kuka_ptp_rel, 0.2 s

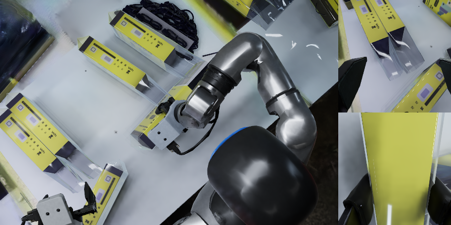R joints -93 -36 81 -29 85 74 -26, 230 -3 79, 34 26 -90, 93 8 37, 42. L joints 1 51 53 -38 -18 80 -67, 227 270 185, 72 -33 -60, -39 -92 4, 82. Camera 80 114 1017, 16 -14 -98, -66 -75 0

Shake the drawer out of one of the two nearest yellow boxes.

R: PTP_REL {A1 -3.42, A2 -0.38, A3 2.31, A4 5.73, A5 -7.21, A6 -4.07, A7 18.40}
R: GRIP(0.0)
